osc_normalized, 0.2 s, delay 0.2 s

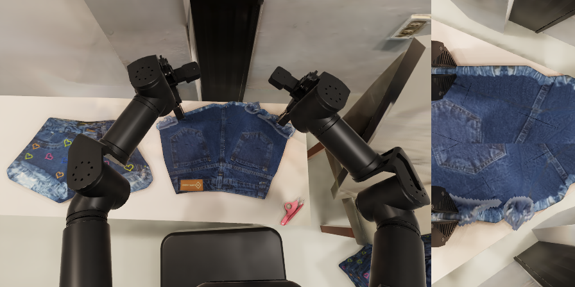R 530 -216 21, -3 18 -98, 81 -58 -13, 11. L 565 138 19, -12 -12 -99, -95 -29 15, 9. Camera 215 27 913, 26 -1 -97, -4 -100 0

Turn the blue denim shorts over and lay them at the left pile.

[0.002, -0.013, 0.093, 0.075, -0.172, 0.029, 1.00, -0.011, -0.001, 0.103, -0.081, -0.147, -0.025, 1.00]
